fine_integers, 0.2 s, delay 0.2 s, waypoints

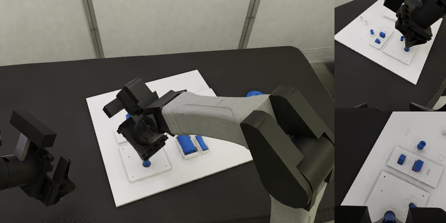R 318 -17 51, 40 29 -87, 59 -81 0, 13. L 245 173 123, 50 -57 -65, -75 -67 2, 73. Camera -121 -5 711, 66 -10 -75, -16 -99 -1
31833,-1660,5061,-27534,-9005,-7201,1315,24497,17270,12294,23524,-10415,10677,7300

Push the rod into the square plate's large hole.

31781,-1706,4721,-27578,-9038,-7059,2464,24536,17241,12339,23558,-10400,10701,7306
